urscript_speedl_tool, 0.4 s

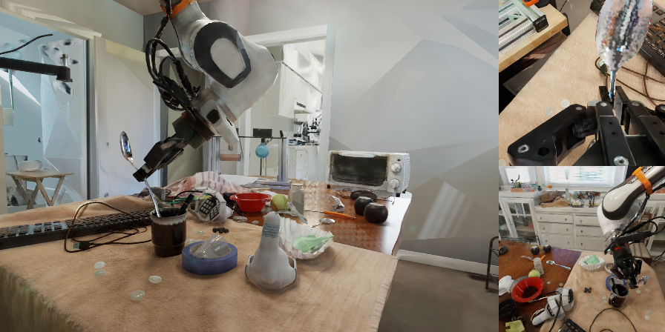R -214 76 557, -73 68 -6, -2 7 100, 7. Camera 244, 0 9 100, 100 -3 0

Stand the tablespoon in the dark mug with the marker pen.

speedl(in_tool([-0.057, 0.002, 0.031, -0.03, 0.00, 0.04]), a=5)
rq_move(255)
